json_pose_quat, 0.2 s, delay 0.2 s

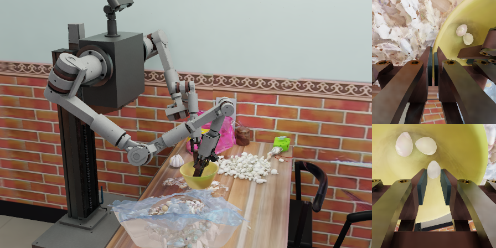R 455 -214 120, -30 -12 -95, -9 -98 15, 20. L 428 -132 136, 18 -32 -93, 47 -80 37, 2. Camera 942 -1678 904, -32 88 -34, 94 34 0
{"right": {"position": [0.455, -0.214, 0.120], "rotation": [0.068, 0.985, -0.055, -0.146], "gripper": 0.020}, "left": {"position": [0.428, -0.132, 0.136], "rotation": [0.181, 0.948, 0.257, 0.046], "gripper": 0.002}}

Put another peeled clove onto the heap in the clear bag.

{"right": {"position": [0.439, -0.260, 0.184], "rotation": [0.038, 0.987, -0.105, -0.118], "gripper": 0.007}, "left": {"position": [0.430, -0.131, 0.139], "rotation": [0.182, 0.948, 0.258, 0.047], "gripper": 0.000}}
